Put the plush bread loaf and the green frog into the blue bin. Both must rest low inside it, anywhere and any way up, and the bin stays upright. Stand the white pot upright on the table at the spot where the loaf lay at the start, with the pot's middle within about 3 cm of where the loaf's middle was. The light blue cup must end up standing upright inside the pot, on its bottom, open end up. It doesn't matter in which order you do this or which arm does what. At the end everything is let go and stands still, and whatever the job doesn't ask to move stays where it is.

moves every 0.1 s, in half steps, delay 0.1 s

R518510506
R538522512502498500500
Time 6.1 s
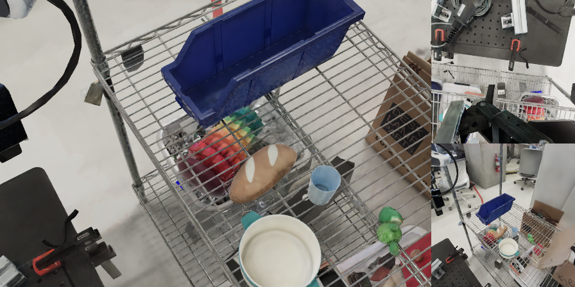C560 R446613315492599488435504576089e378519232

R580544525504496499500
R614564533503494497500
R648582544504492499500
R666590552502492500500
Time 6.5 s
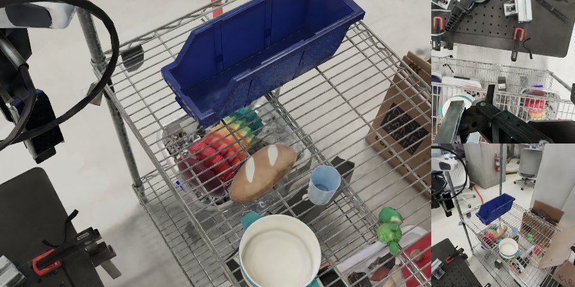C560 R455619317494599491435503576089e384518237

R676596560502490501500
R679598565504490501500
R680598567504490501500
R680598567504490499500
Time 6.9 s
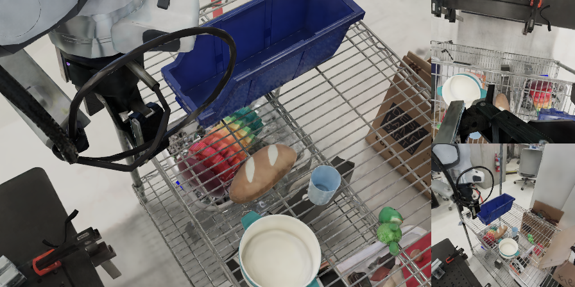C560 R478633324496600493432502574089e403518250

R682596567504490499495
R682596569504488499495
R684596568505488497495
R686596568505488497500
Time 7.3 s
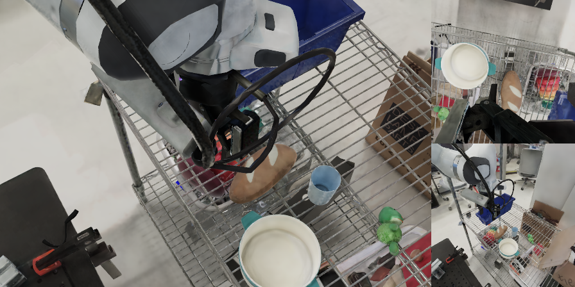C560 R502647331497600495429501571083e425526262

R686598568505490497500
R688598567505490497500
R679594565505490497500
R668588561503490497500
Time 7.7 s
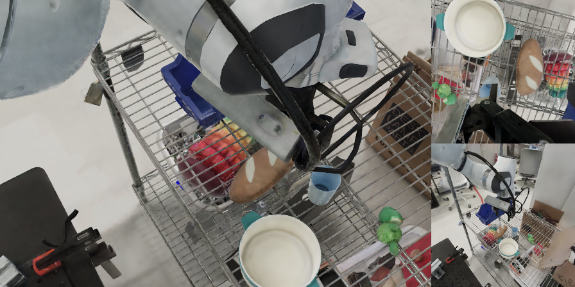C560 R526660339498600498427500568083e443541272

R635570551501492498500
R604550540500492498500
R568526527500494498500
R541508517
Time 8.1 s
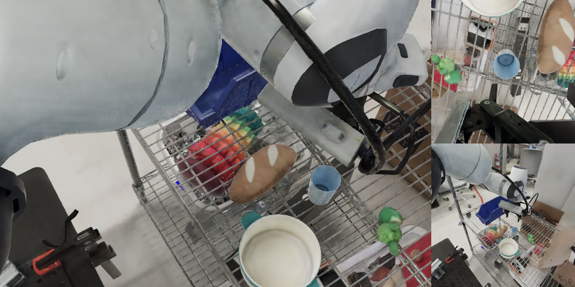C560 R543671345500600500425500566083e455557278

R525496509
R515490503
R510490500
R506494499
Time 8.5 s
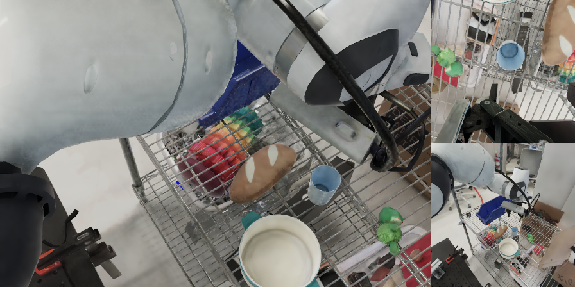C560 R547672347501600501425500566083e457561279

R506498501
R504502501
R502502501
hold
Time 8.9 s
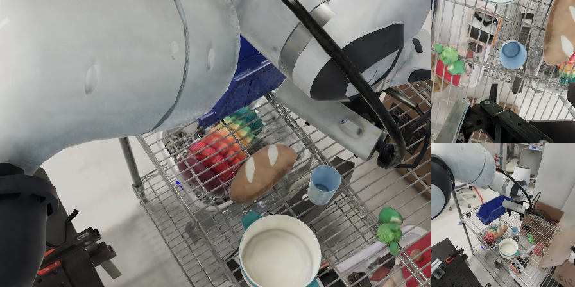C560 R548672347500600500424500565083e457562279

hold
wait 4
R501520485
R504540474
R506568466
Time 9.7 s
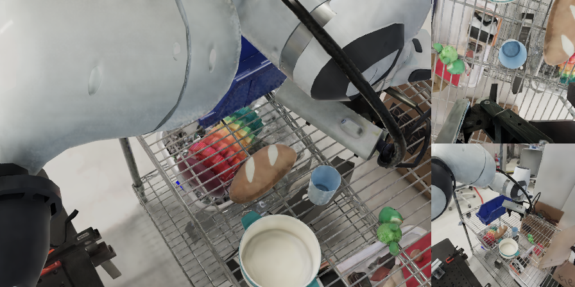C560 R548672347500600500424500565083e458563279

R508590465
R508600473
R507600484
R498584490
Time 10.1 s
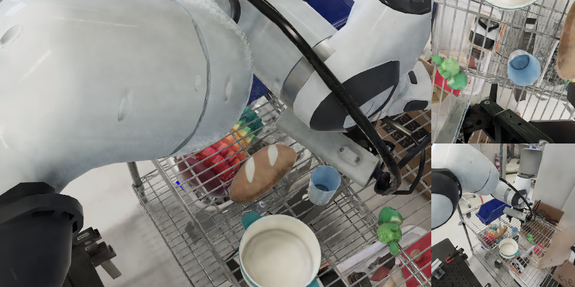C560 R548682342499600498424500565083e460567279

R492566492
R495538495
R497518497
R501504498
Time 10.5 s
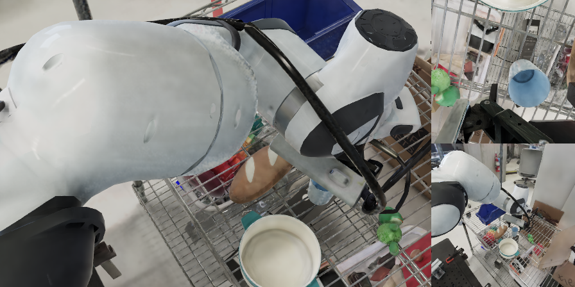C560 R547694341499600498424500565083e462572280

hold
hold
hold
R499500496
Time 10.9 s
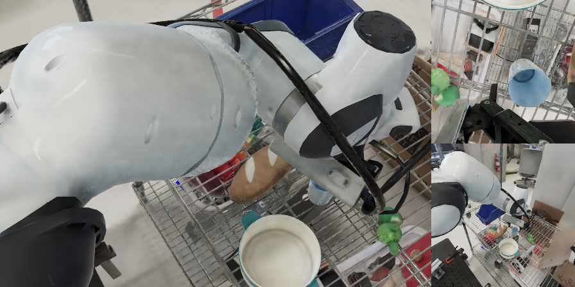C560 R548694341500600499424500565083e462572280

R497498495
R495496495
R495492495
R495492497
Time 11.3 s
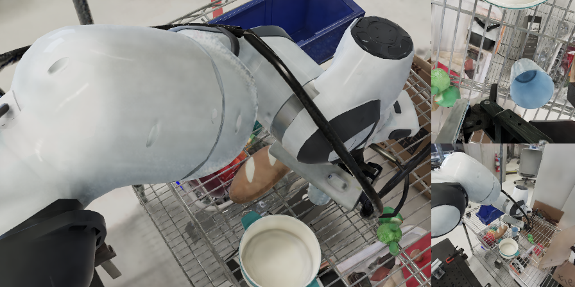C560 R548695341501600500424500565083e462572280

R496492499
R498496499
R498498500
hold
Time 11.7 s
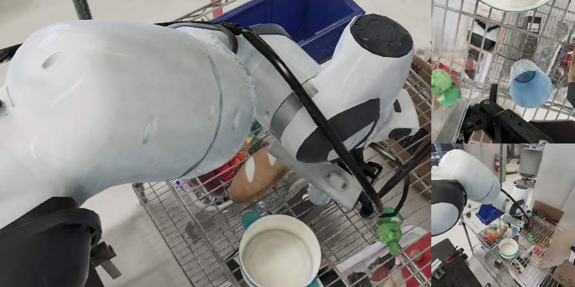C560 R548694340501600500424501565083e461571280

hold
hold
R500502502500500502460
R500502502500500502460
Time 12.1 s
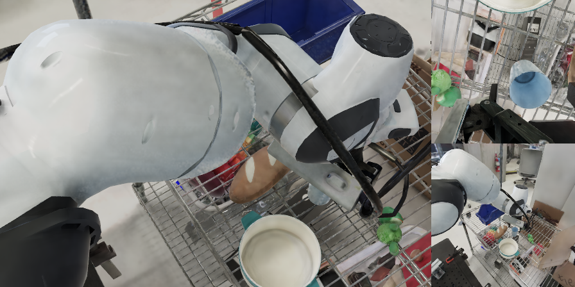C560 R547694340501600500424500565081e461570280

R500502502500500502460
R500502502500500502460
R500502502500500502460
R500502502500500502460
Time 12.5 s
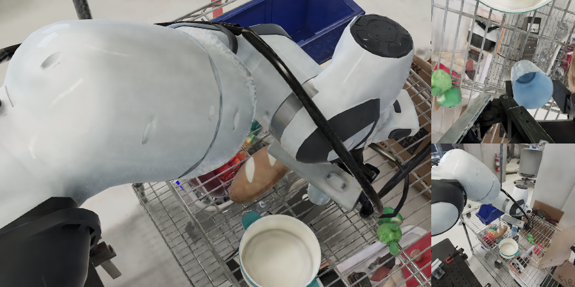C560 R547694340500600500424500565050e461570279

R500502502500500502460
R500502502500500500460
R500502502500500500460
hold
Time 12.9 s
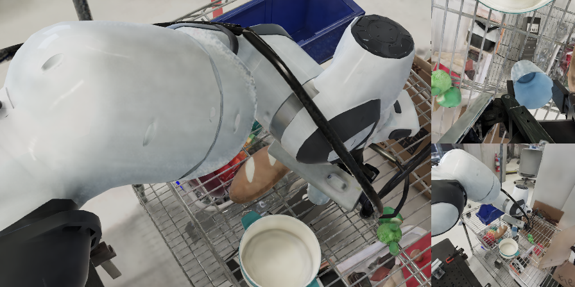C560 R547694340500600500424500565049e462570279

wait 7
R500482502
R500462502
R497420495
R490382484
R472362457
R453358431
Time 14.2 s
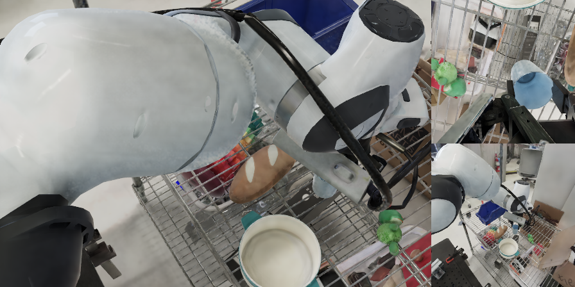C560 R549686341501600500424501565049e460566278

R423398389
R399438359
R389478349
R390502355
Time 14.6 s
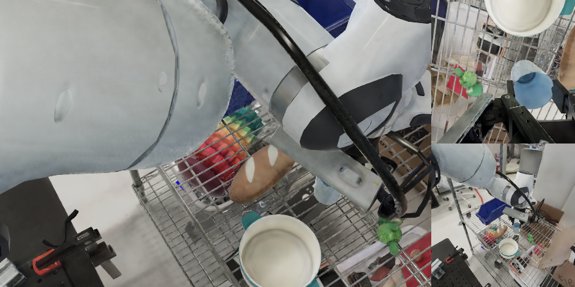C560 R546672331501600499424501565049e455553272

R403508385
R420506414
R443496450
R461488472
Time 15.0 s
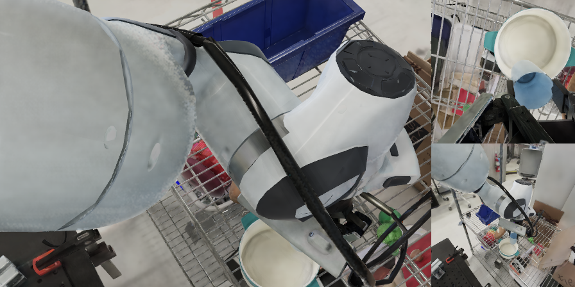C560 R534676312499600498424500564049e450543265

R472484486
R480482492
R482484494
R484484493
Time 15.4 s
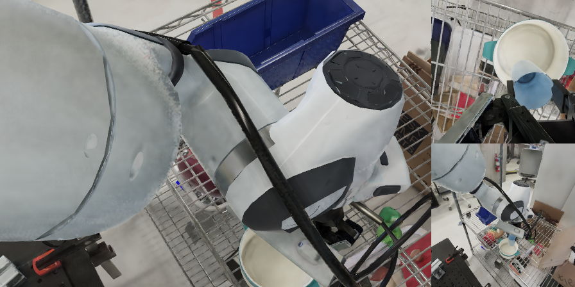C560 R532675311499600499424500564049e448541263

R484488491
R486492491
R490498492
R495502495
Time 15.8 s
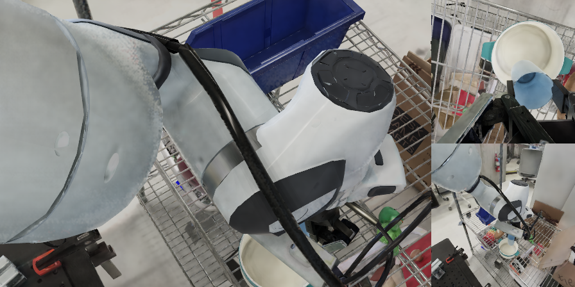C560 R531673310500600500424500565049e446539263

R500504498
R502506501
R505504503
R505504503
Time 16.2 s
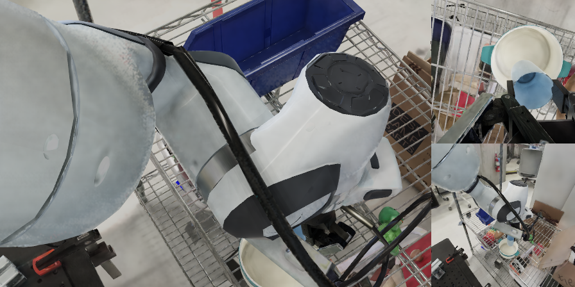C560 R530673309500600500424500565049e446538262

R505504503
R505504503
R505504503
R505504503
R505504503
R510522506
R512540507
R512570509
R512592507
R509592504
R509584502
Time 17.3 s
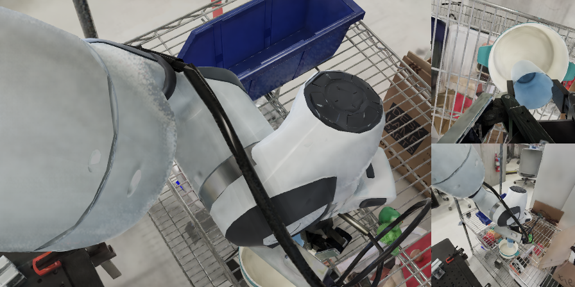C560 R530680310500600501424499565049e449541263

R508564498
R506548499
R506528499
R506514499
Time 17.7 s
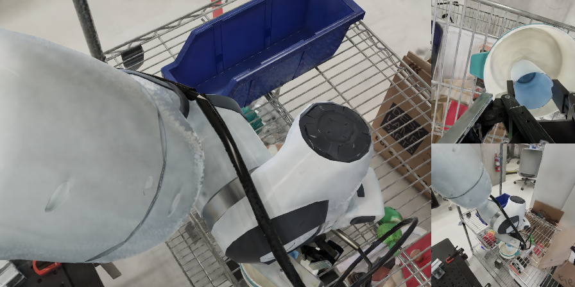C560 R530692310499600502424498565049e454547265

R508504498
R508500498
R506500499
hold
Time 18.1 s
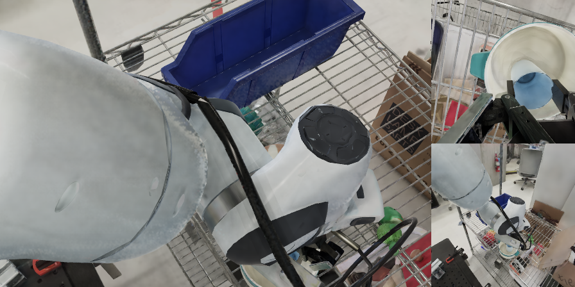C560 R530692310500600501424499565049e455548266

hold
hold
hold
hold
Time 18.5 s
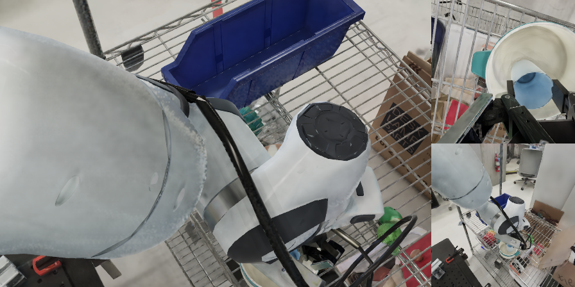C560 R531693310500600500423500564049e455549266

hold
hold
R498500500500500502519
R498500500500500502519
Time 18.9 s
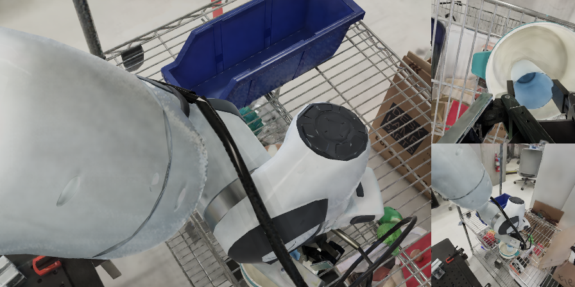C560 R531693310501600500424500565049e455549267

R498500500500500502519
R498500499500500502513
hold
hold
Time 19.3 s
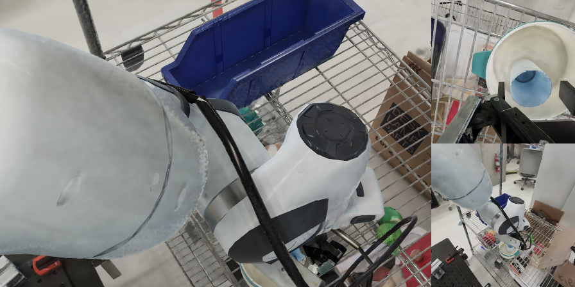C560 R531693310501600500424500565067e455549267

hold
hold
hold
hold
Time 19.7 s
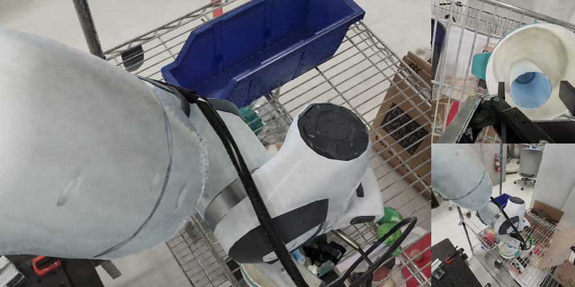C560 R530693310500600500424500565067e455549266

hold
hold
hold
hold
